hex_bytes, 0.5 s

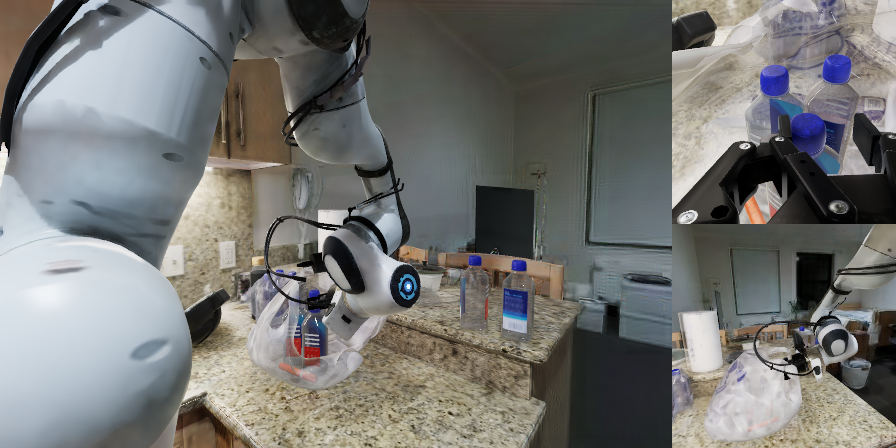R -43 250 801, -45 33 83, 88 0 48, 50. Camera 435, 0 7 100, 100 1 0

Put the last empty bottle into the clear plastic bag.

84C8EE4858F380879D00A
